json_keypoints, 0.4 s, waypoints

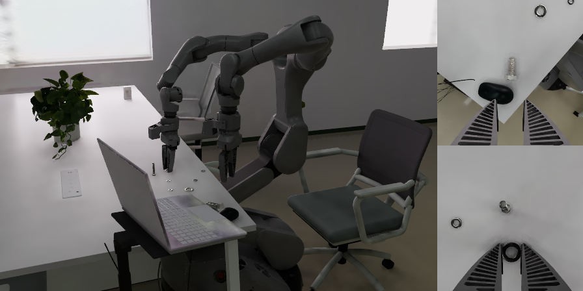R 524 -119 16, 8 2 -100, 22 -97 0, 33. L 414 343 152, 0 0 -100, -77 -64 0, 45. Camera 964 1745 817, -32 -88 -34, -94 34 0
{"right": {"points": [514.7, -121.5, 135.6, 518.4, -93.2, 16.1, 530.3, -145.1, 16.0]}, "left": {"points": [413.8, 343.8, 271.7, 388.6, 322.2, 151.8, 438.8, 364.3, 151.6]}}

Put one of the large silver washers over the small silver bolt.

{"right": {"points": [519.6, -120.1, 206.0, 525.4, -92.9, 86.6, 536.5, -141.6, 86.5]}, "left": {"points": [413.7, 343.9, 271.7, 388.2, 322.0, 151.8, 439.2, 364.7, 151.6]}}
